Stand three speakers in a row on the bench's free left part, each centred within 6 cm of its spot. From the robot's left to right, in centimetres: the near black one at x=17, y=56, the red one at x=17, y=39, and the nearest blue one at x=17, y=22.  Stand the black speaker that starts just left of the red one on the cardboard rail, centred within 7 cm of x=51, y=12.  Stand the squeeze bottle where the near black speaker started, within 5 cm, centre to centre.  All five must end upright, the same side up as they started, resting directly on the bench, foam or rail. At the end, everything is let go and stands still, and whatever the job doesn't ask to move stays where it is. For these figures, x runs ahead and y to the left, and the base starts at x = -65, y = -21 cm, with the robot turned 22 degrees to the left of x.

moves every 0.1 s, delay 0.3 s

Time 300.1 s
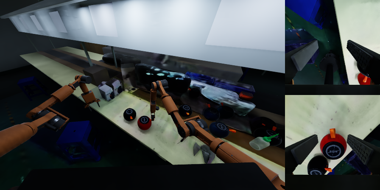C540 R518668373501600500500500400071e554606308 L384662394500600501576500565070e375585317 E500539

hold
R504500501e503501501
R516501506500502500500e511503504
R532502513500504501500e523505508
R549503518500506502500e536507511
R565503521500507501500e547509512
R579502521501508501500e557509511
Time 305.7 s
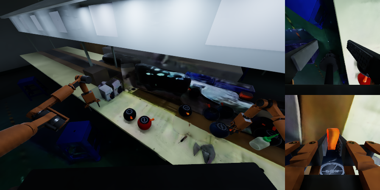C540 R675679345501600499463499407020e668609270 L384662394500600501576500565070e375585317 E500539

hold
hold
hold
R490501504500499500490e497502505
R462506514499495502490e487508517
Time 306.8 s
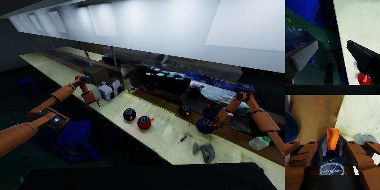C540 R633678356498600495482494402020e652613287 L384662394500600501576500565070e375585317 E500539

R372478496503479498490e427501539
R394478489504482498490e435497530
R421480487504486499490e450496519
R455487491502492499490e470497510
R483495496501497499490e487498504
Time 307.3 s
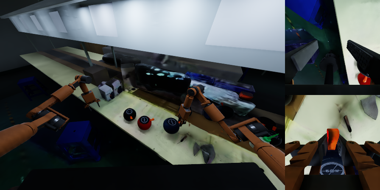C540 R569671356500600497514497401020e620617308 L384662394500600501576500565070e375585317 E500539

R497499500
hold
hold
hold
hold
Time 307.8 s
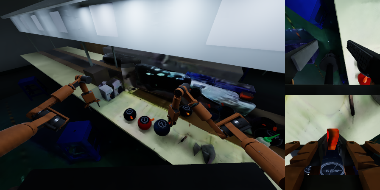C540 R553667353501600500525499403020e607617311 L384662394500600501576500565070e375585317 E500539

R499519501e499510492
R499557501e496528476
R501566497e496532471
R501536495e498517484
R501508498
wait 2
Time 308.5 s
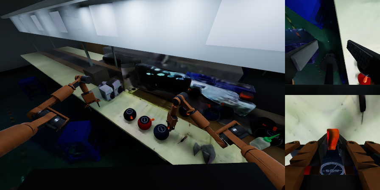C540 R554685353502600500524499403020e607625305 L384662394500600501576500565070e375585317 E500539

hold
R499500500500500500540
R499500500500500500540
R500500500500500500540
R500499500500500500531
R500500500500500500516
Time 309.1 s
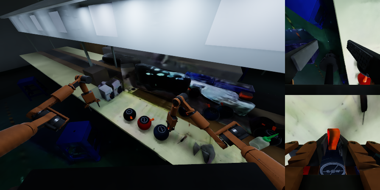C540 R553686353502600500525500403042e607625304 L384662394500600501576500565070e375585317 E500539

R500500500500500500509
hold
hold
hold
R498476501e502489510
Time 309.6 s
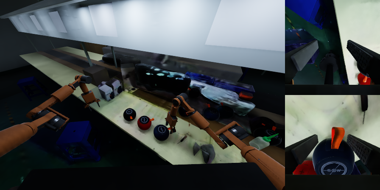C540 R553686353501600500525500403071e607623306 L384662394500600501576500565070e375585317 E500539

R499433501e505468528
R502424501e506463531
R502460501e504480516
R500491501
hold
hold
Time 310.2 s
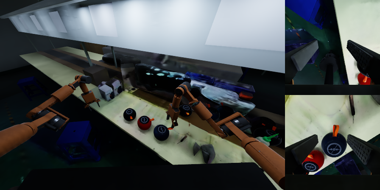C540 R552664353501600501525501403071e608615313 L384662394500600501576500565070e375585317 E500539

hold
R511501504500501499500e506500499
R542504515502505496500e520500495
R584507525503510492500e539501488
R625507527503514488500e555500480
R657503518503517484500e566497472
R680495500502519481500e572493463
